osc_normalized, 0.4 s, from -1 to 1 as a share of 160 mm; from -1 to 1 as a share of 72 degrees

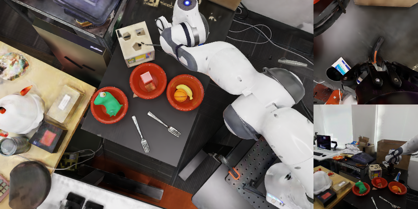R 694 -234 23, 0 0 -100, 87 -49 0, 30. Camera 482 174 1144, 7 -8 -99, -75 -67 1

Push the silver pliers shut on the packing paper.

[-0.045, -0.058, 0.143, -0.005, -0.004, -0.034, -0.66]
